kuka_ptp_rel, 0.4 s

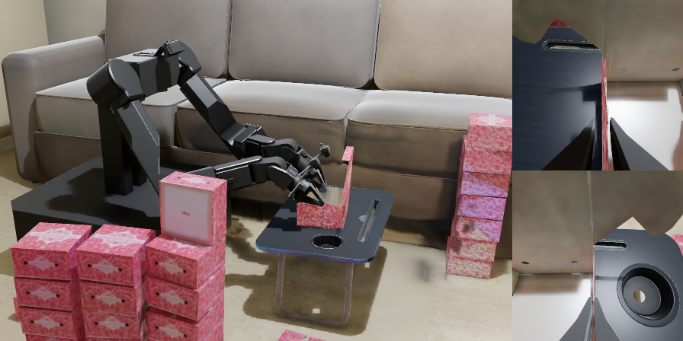R joints -35 6 36 -74 -19 -27 46, 616 -76 334, 82 8 -57, 10 -100 0, 2. L joints 41 -4 -49 73 22 51 -59, 590 63 327, 70 8 -71, 11 -99 0, 15. Camera 992 -1665 1029, -32 88 -34, 94 34 0

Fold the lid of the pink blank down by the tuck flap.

R: PTP_REL {A1 0.41, A2 0.09, A3 0.01, A4 -0.47, A5 0.14, A6 0.16, A7 -1.35}
R: GRIP(0.0)
L: PTP_REL {A1 -0.10, A2 -2.41, A3 -3.37, A4 10.41, A5 -5.86, A6 3.57, A7 -4.31}
L: GRIP(6.9)
